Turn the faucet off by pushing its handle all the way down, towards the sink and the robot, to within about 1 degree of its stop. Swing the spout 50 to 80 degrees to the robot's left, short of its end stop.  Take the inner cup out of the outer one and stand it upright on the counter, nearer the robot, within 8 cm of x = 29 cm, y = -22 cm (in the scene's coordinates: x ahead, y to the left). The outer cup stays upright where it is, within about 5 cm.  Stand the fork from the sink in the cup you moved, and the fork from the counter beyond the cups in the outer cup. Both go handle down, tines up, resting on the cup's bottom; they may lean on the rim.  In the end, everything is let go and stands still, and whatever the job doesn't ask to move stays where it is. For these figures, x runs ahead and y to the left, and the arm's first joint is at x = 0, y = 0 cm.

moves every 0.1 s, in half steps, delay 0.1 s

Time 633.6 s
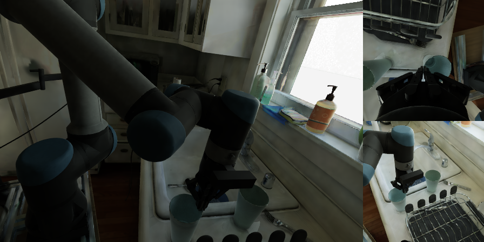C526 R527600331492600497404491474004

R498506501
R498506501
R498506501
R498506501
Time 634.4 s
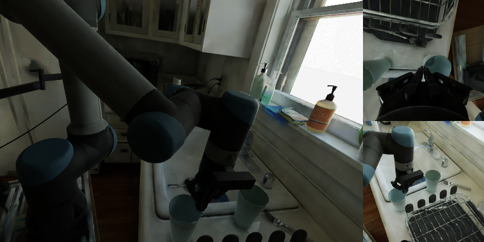C526 R527601331491600497404491474004

R498502501501500502524
R500502500500500500513
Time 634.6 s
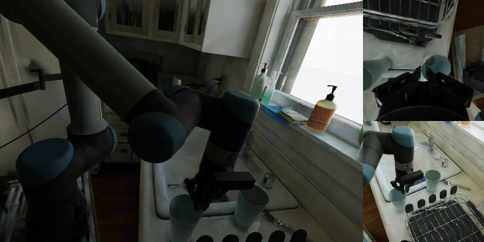C526 R526601331491600497404490474021

hold
hold
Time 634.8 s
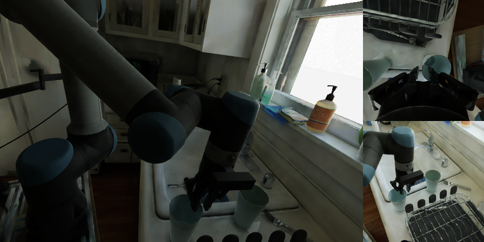C526 R526601331491600497404490474028

hold
hold
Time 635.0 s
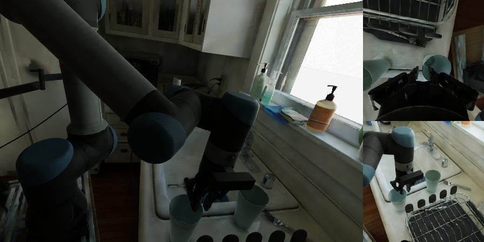C526 R526601331491600497404490474028

R502474499
R502448501
R540436513494492495500
